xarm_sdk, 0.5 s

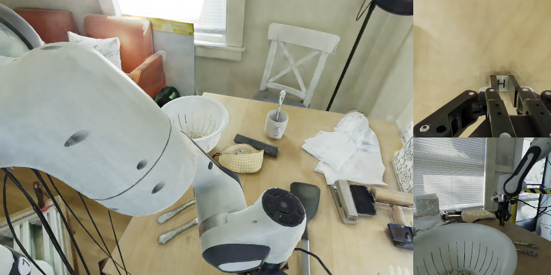R 516 -247 15, 0 0 -100, -88 47 0, 17. Camera 328 -348 688, 35 63 -70, 87 -50 -2
arm.set_servo_cartesian([515.7, -247.0, 15.1, 179.9, -0.2, -118.1])
arm.set_gripper_position(167)

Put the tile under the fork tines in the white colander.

arm.set_servo_cartesian([521.2, -210.6, 54.6, 179.8, -0.3, -118.1])
arm.set_gripper_position(0)
